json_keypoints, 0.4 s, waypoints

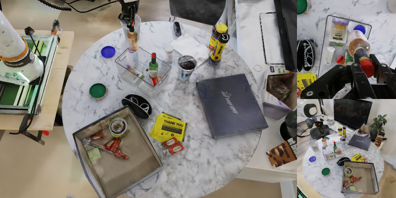R 512 99 318, 0 -1 -100, 43 90 -1, 23. Camera 602 -595 974, -1 45 -89, 100 2 0
{"arm": {"points": [512.2, 99.7, 437.9, 503.3, 79.4, 318.0, 521.6, 118.0, 317.7]}}

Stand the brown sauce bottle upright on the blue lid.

{"arm": {"points": [376.6, 181.5, 428.6, 372.2, 172.4, 308.6, 380.8, 190.5, 308.6]}}
